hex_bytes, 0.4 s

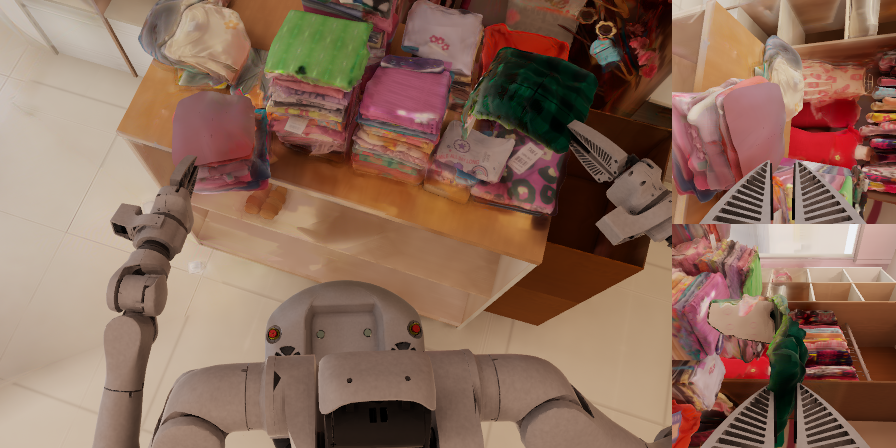R 432 923 513, -60 3 80, -2 -100 2, 18. L -296 1080 521, 10 42 90, 4 -91 42, 20. Camera 1365, 0 94 34, 100 0 0

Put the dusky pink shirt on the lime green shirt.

800800800800800800FFF82B809B1181A8007F0EBB
